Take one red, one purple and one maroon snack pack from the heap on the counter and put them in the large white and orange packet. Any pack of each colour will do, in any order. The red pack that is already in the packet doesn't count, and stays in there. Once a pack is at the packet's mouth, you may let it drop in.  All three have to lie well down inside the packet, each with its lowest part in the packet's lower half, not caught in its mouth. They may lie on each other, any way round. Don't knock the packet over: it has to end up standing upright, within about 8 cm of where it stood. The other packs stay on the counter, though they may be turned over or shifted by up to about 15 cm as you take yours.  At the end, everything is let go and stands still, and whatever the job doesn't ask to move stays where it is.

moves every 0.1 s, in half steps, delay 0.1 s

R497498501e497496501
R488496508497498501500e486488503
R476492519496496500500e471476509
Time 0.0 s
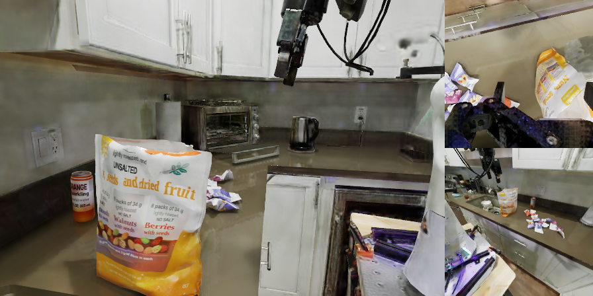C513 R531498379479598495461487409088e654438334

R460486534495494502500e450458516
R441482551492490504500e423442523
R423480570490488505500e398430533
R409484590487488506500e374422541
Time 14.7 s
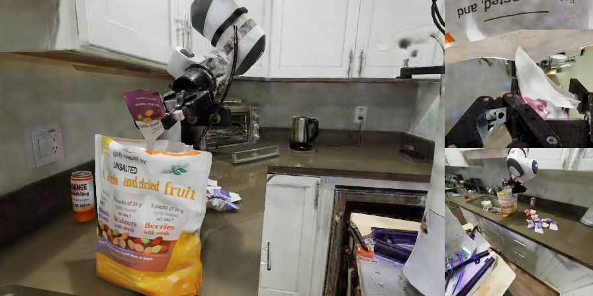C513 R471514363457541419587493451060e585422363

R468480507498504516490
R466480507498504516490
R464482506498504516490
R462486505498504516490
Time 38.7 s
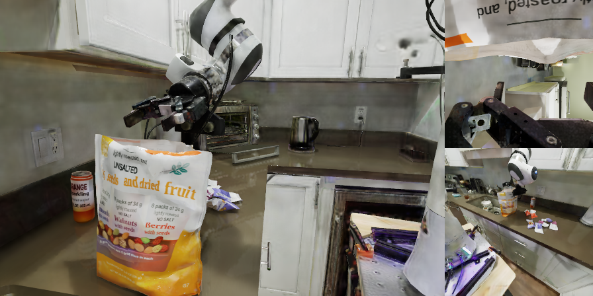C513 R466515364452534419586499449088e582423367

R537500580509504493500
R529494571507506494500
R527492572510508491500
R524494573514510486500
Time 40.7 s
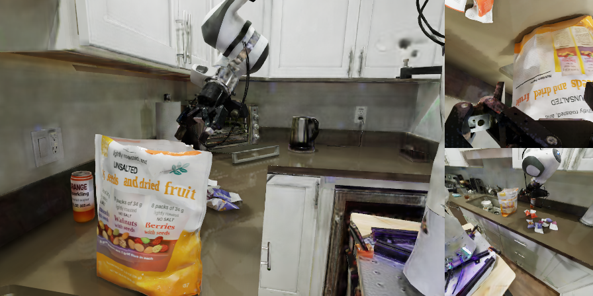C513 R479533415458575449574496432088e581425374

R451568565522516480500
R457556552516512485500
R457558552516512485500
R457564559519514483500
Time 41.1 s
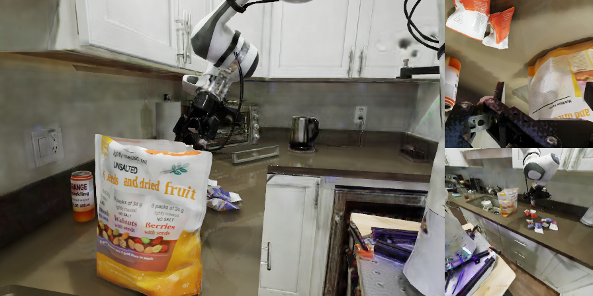C513 R476542421462582458570496429088e576428378

R454572566521516482500
R457558552518514485500
R457562552517514487500
R456566556518514485500
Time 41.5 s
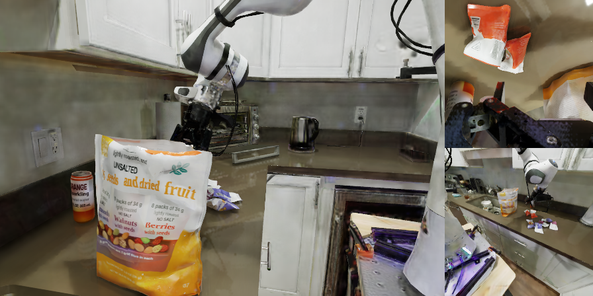C513 R473551428467589467567497425088e570433381

R456570563521514484500
R459560553517512487500
R459554547512510492500
R461548541508508496500
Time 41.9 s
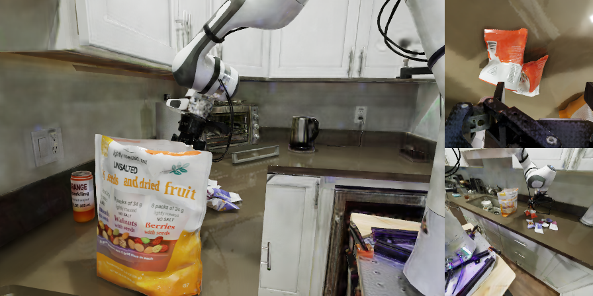C513 R470561435473593475563498423088e564438384

R465542543506508500500
R467536539504506500500
R469530533504506500500
R471524528504504501500
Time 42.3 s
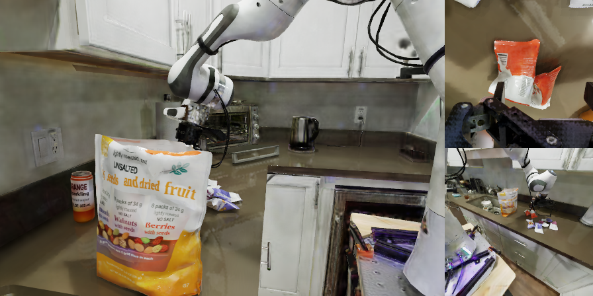C513 R467567439474594476562498422088e559443387

R474522525504504501500
R475520523
R476518523504504501500
R476518523504504501500
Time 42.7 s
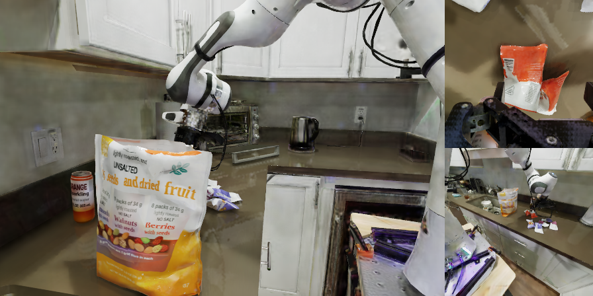C513 R466570441474594476562497422088e558445389

R478514520504504501500
R479510516
R482506515
R483504513
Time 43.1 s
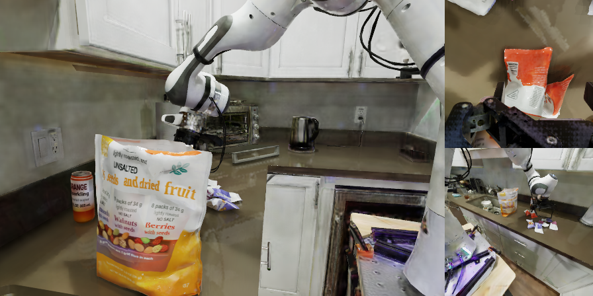C513 R466571442474594476562497421088e556447390

R483502511
R486502510
R490502505
R493502502
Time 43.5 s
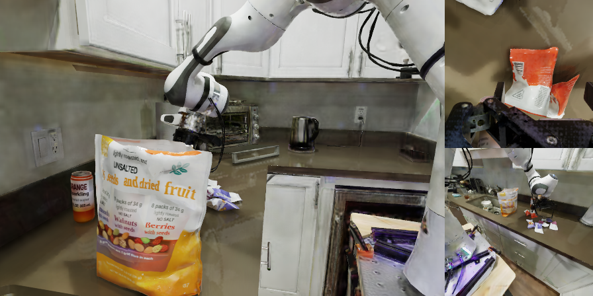C513 R464572444473594478561499421088e556447390

R496502499
hold
hold
hold
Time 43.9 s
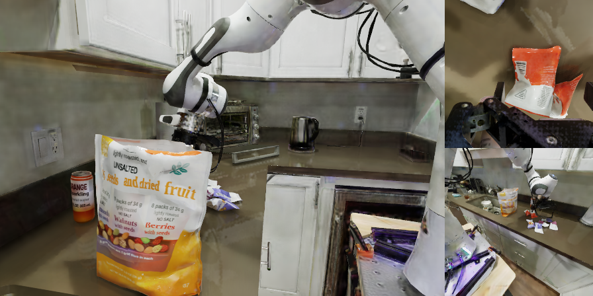C513 R463572444473594478561499420088e555448390

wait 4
R492528493
R485552488500498500500
R481568487
R481558489
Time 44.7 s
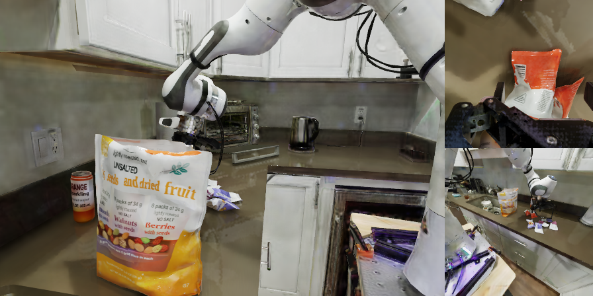C513 R463575443474594479561499421088e554449391

R478552490
R477540492
R477534492
R477530492498498506500
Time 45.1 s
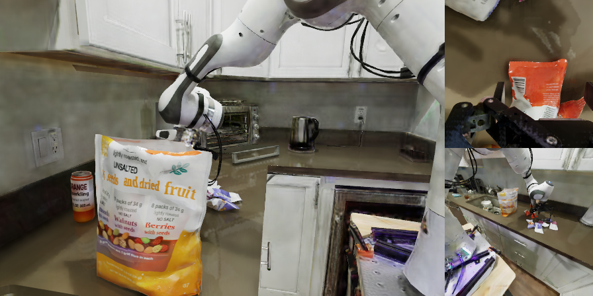C513 R462584442475595479561498421088e551454392

R479526492498498506500
R481522493498498506500
R483520494498498506500
R483520494498498506500
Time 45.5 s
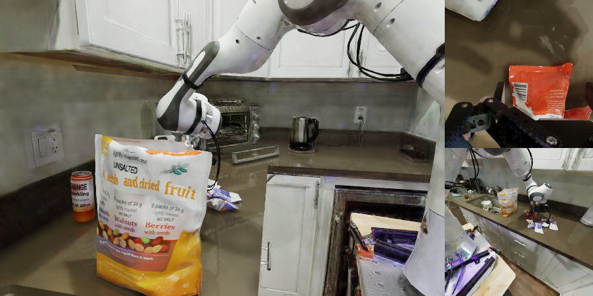C513 R461588441475595479561499421088e549456392

R484520492498498506500
R484516492498498506500
R485510494498498506500
R487504495498498506500
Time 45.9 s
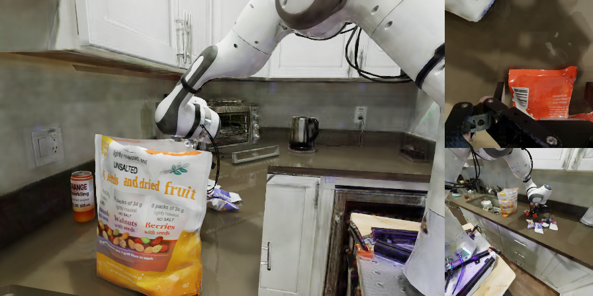C513 R460590440475595479561498421088e548458393

R489500496498498506500
R489500496498498506500
R491500497498498506500
R492500497
